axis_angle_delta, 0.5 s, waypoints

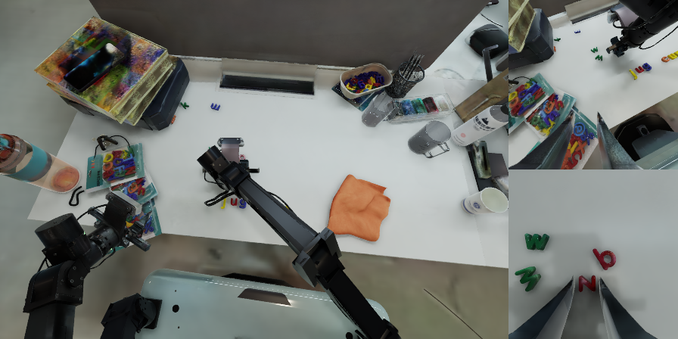R 440 113 12, 54 5 -84, 7 -100 -1, 35. L 250 316 131, 70 -27 -66, -44 -89 -11, 32. Camera 157 11 739, 36 4 -93, 8 -100 -1

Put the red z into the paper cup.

right position: -0.1 -0.3 0.0; rotation: -0.90 0.44 0.05 0.8; gripper: 0.0
left position: 0.0 0.0 0.0; rotation: -0.98 0.15 -0.10 0.1; gripper: 3.1
